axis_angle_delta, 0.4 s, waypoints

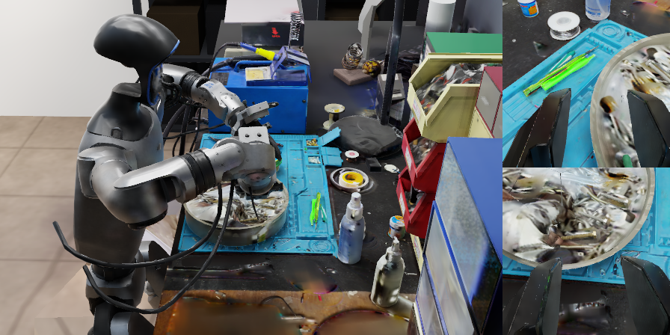R 237 -87 143, -7 64 -77, 99 12 1, 33. L 267 100 95, 59 -72 -38, -78 -63 -2, 34. Camera 269 -923 729, -4 84 -54, 100 4 0

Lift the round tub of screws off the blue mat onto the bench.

right position: -5.3 1.2 -2.2; rotation: -0.15 0.01 0.99 22.0; gripper: 3.3
left position: 2.0 -1.3 -0.5; rotation: 0.68 0.73 -0.06 8.6; gripper: 3.3
